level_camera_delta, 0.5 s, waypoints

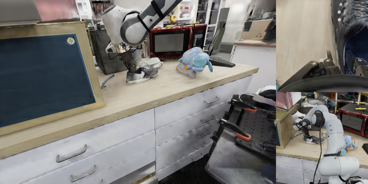R -58 229 679, 16 92 36, 53 23 -82, 31. Camera 283, -4 48 88, 100 9 0

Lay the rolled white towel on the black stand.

R489420467500499500553
